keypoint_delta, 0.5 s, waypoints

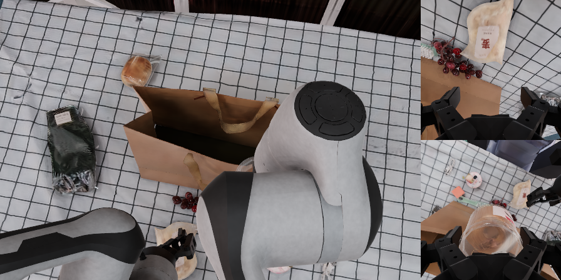R 86 750 154, -9 100 -4, -97 -9 -23, 82. L -102 967 102, -2 86 50, -96 12 -24, 85. Camera 1111, 0 95 31, 100 0 0

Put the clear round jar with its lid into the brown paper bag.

R522489605475491443550508512 L536594440485448566492477531
